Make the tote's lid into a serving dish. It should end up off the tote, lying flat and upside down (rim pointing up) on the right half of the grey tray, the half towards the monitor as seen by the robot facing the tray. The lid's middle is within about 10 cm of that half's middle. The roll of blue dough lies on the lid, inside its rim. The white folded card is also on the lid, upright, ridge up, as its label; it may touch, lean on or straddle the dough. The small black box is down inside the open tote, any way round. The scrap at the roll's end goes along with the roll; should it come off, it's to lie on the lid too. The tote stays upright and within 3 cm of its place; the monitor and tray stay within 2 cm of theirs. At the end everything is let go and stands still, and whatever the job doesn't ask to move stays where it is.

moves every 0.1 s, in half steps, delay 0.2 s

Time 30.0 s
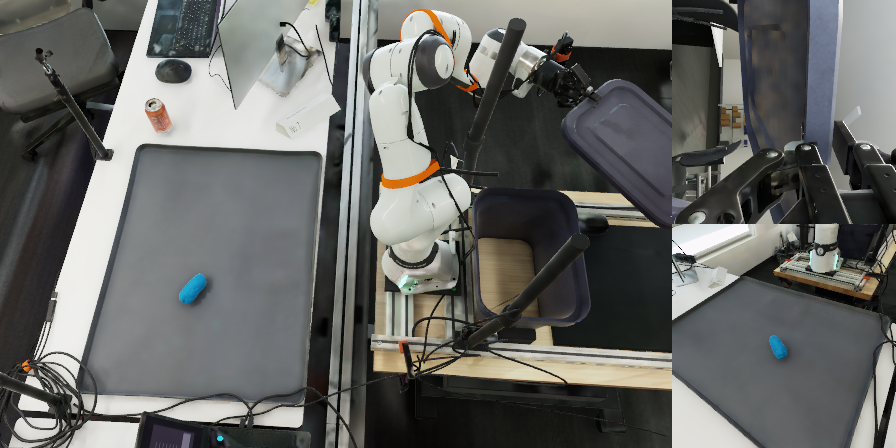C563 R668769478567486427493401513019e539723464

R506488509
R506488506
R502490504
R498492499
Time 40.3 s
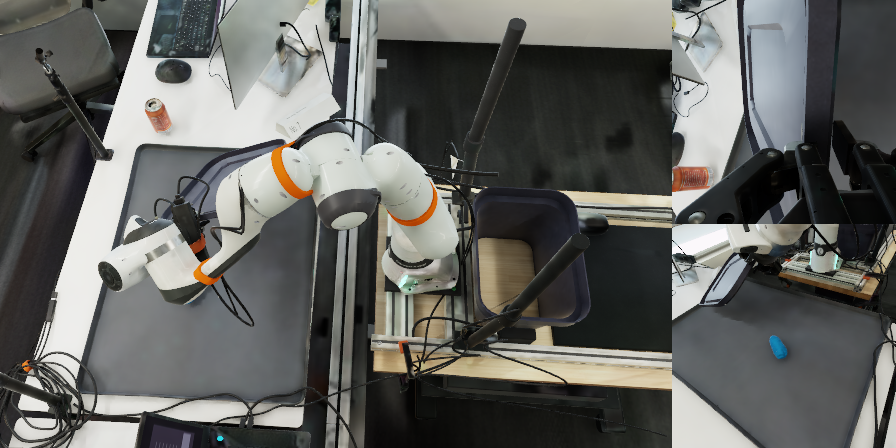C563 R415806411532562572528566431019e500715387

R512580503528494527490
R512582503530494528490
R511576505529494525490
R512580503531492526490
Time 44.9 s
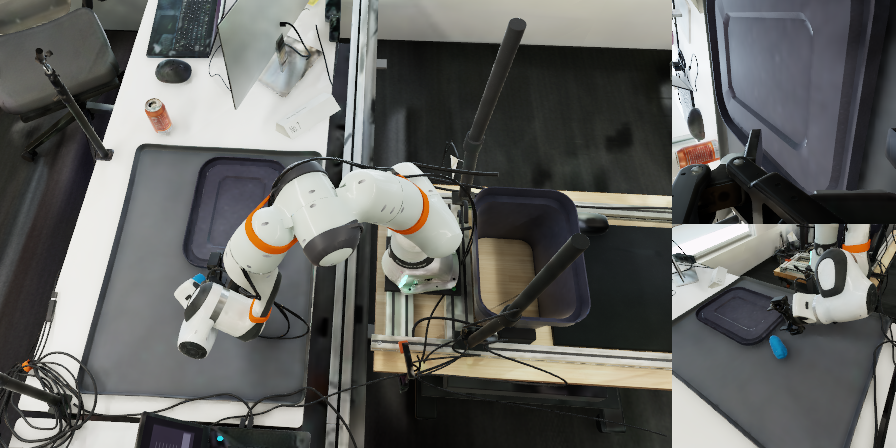C563 R418853401503553585498585447087e491728375

R478450463457486483500
R473478472456480476500
R466506475461474472500
R462528474463472468500
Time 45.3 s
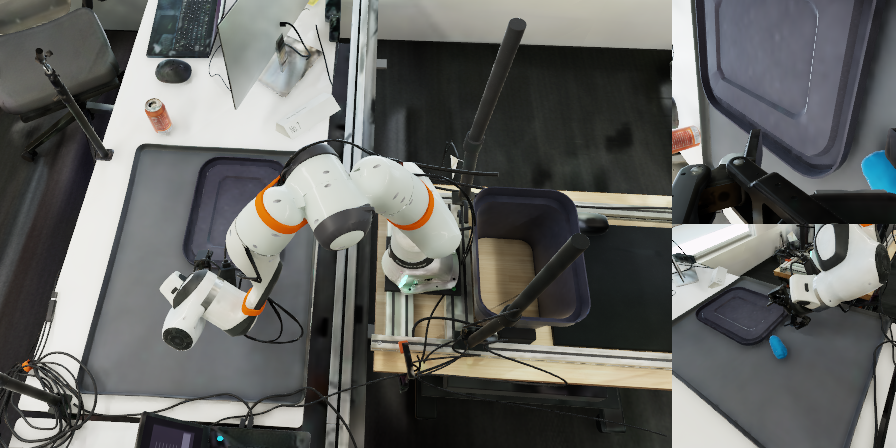C563 R413843395501566575506575434087e496720380

R458540472466468468500
R452542468467468470500
R448542466466466472500
R446544465465466474500
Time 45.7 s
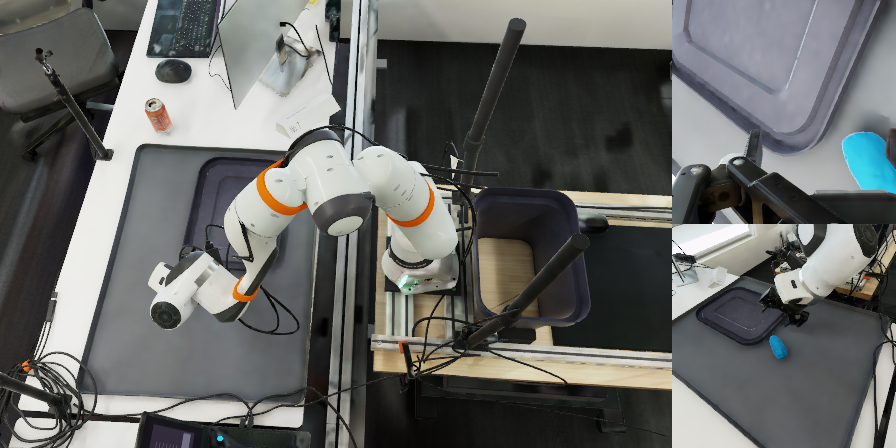C563 R407843393500578563529560426087e497718386

R451544465463466475492
R457544467462468477492
R467536473472478485494
R473534472471478487500
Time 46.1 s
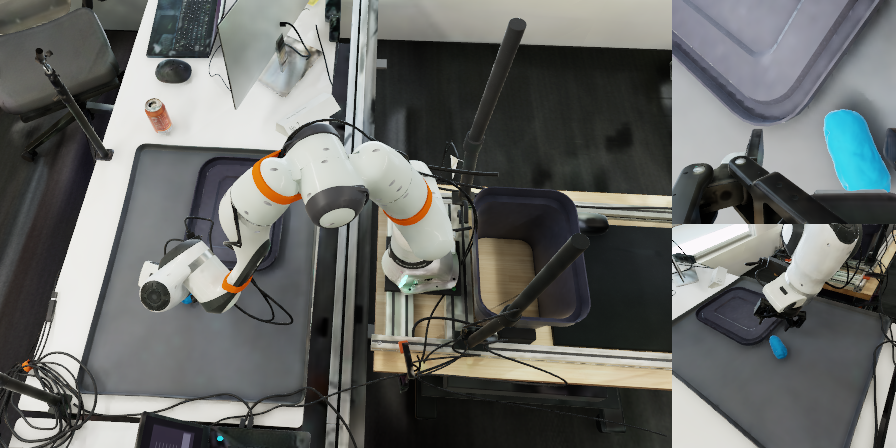C563 R401846391499587549551543425082e494719391

R476532467466476486500
R482530468471482490500
R486528473467482492500
R492528471463478492500
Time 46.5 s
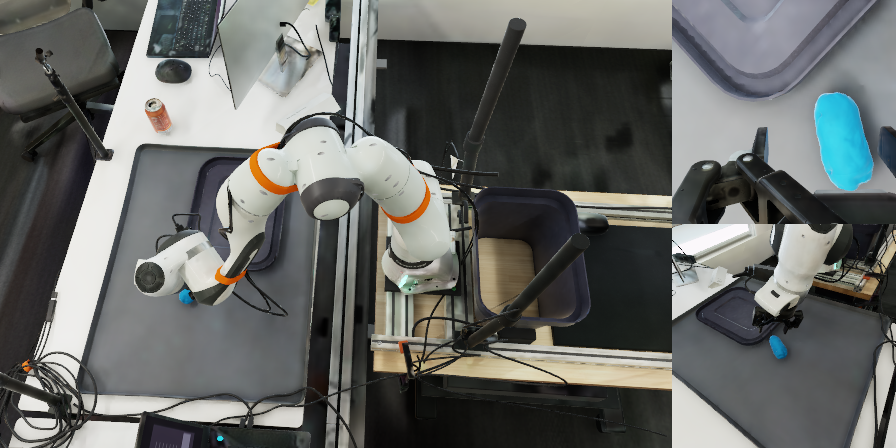C563 R398848389499593537564529429079e493719395

R498528468456474492500
R503526472453472492500
R504524474456474492500
R506520475459476494500
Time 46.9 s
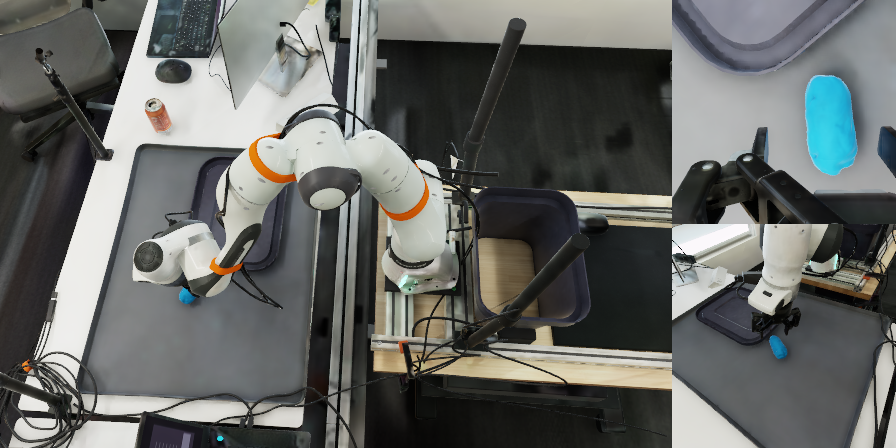C563 R397850386498598521574515435079e493719401

R503516476472484497500
R502516478480492497500
R502516478488500497500
R500514477491502499500
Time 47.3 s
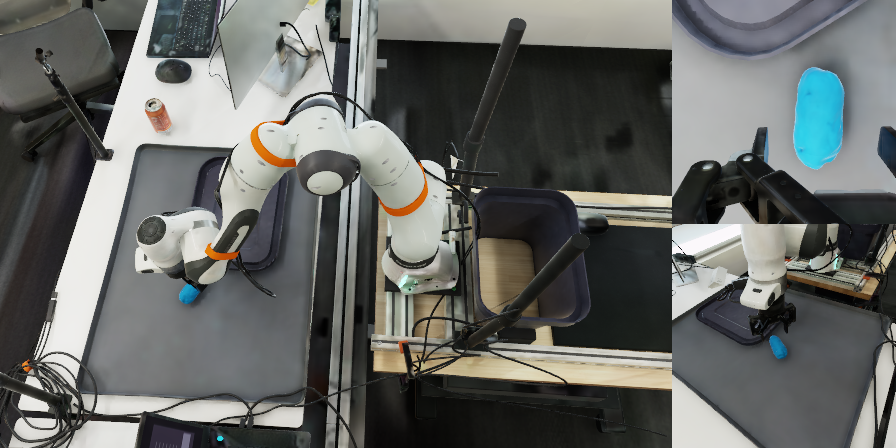C563 R397851386499600505582503443079e493719408

R498514480492504498500
R499514483492504498500
R497514486494504499500
R495512492
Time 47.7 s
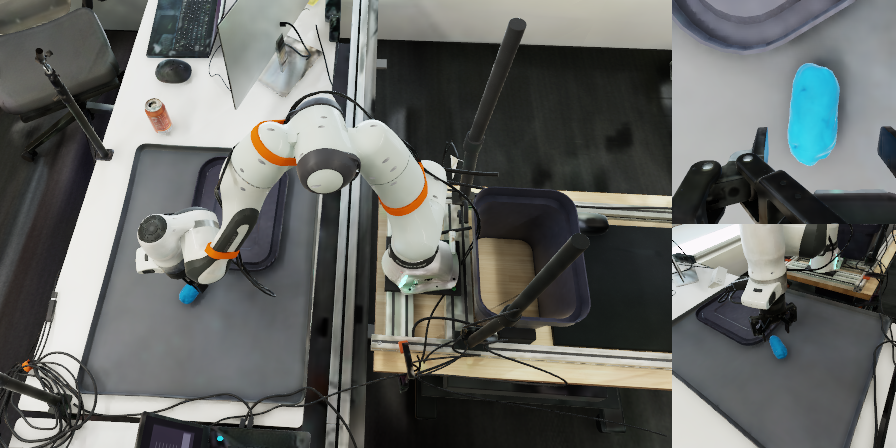C563 R398852384500600502583501444079e493719408

R493508496
R494502499
R493498500
R493496500
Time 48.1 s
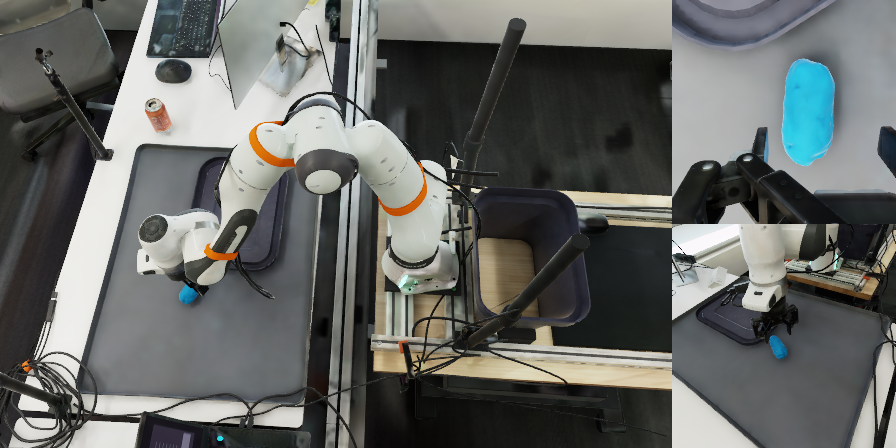C563 R398853383500600500582499443079e492720408

R495498501
hold
hold
hold
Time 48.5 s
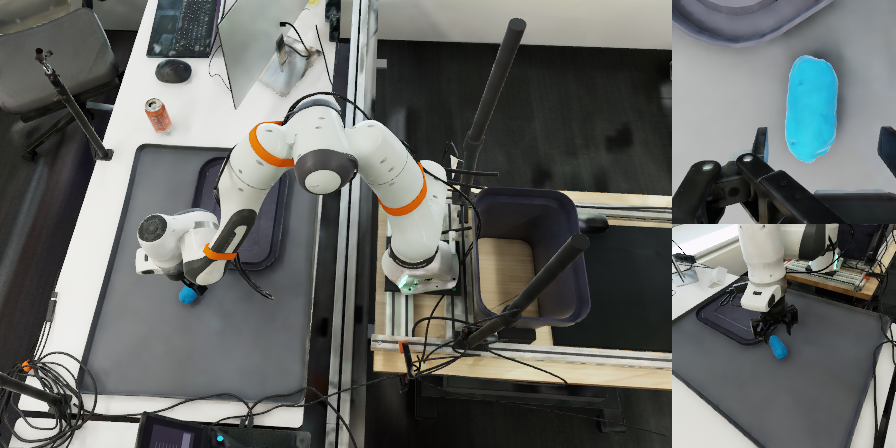C563 R397853383500600499582500443079e492720408

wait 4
R501512503
R501526503
R501538503
R496542502
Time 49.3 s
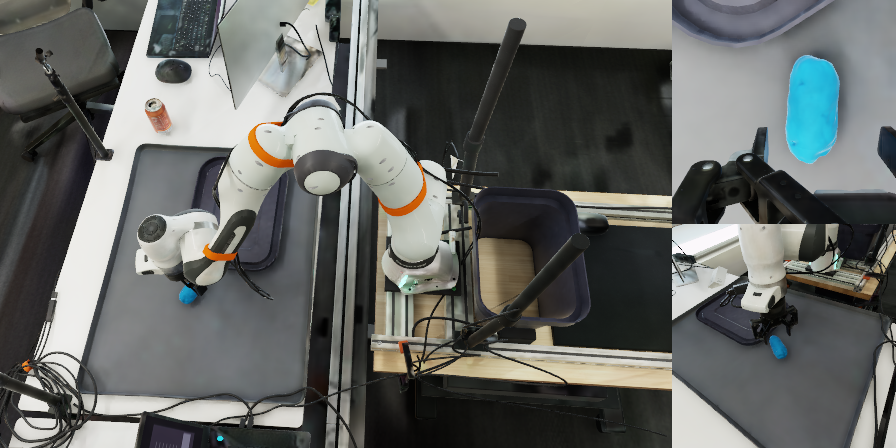C563 R397854383500600500582500443079e491721408

R495538501
R490526501
R490520501
R489516503501502505500
